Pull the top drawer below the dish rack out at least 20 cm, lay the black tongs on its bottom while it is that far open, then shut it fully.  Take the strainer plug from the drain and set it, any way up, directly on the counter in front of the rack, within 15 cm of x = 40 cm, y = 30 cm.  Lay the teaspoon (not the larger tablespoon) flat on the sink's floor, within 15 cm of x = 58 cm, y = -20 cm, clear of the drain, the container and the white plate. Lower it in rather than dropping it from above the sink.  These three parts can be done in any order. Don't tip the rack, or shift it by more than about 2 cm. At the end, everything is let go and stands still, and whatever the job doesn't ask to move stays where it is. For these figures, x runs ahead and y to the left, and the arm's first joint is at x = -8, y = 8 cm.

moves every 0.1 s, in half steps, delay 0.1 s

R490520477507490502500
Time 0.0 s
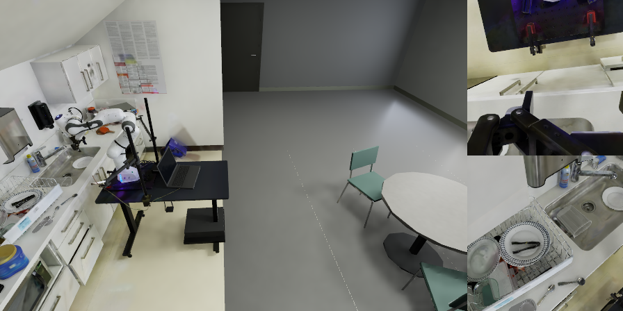C534 R175789702513597522489523403088e282728716

R480538452512480503500
R467566422521468504500
R457584404528460506500
R453594395531456506493
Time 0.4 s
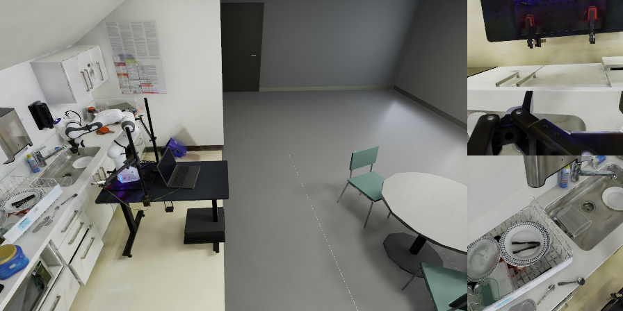C534 R173794695509596528499528404088e280727716

R447596394532454508493
R447594394532454508492
R446594392530454509500
R447596391529454511495
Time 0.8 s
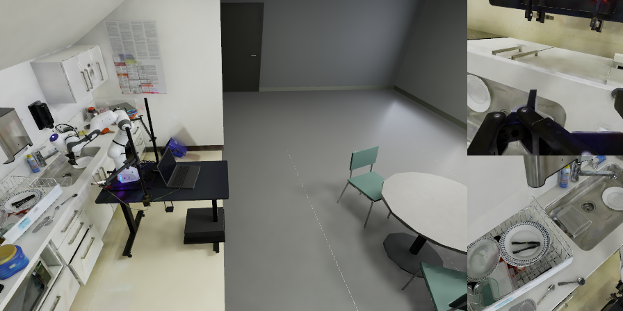C534 R167808679496590543520543412080e269722712

R448596386527454509500
R453600385526456510495
R451604383524456511500
R456610382520456512495
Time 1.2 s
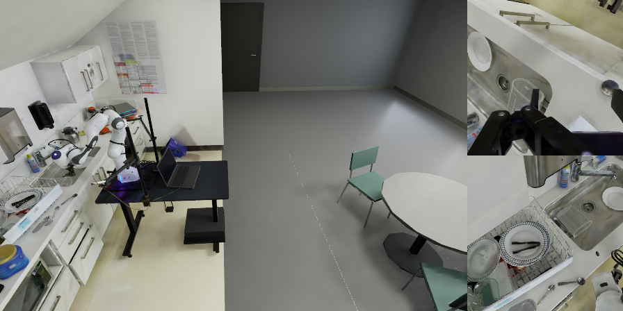C534 R161823664477581555538559428075e253718706

R459616380517456512500
R466624379513456513500
R473632381513458513500
R482636387513462513495
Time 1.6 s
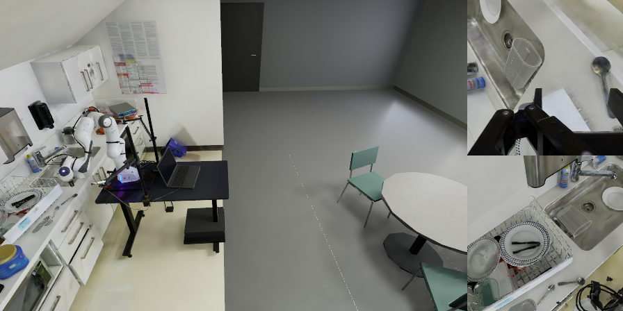C534 R156840647452569554549572451071e222720698

R489642389512462516495
R493644394512462519494
R495644400513460523500
R500640406513460526500
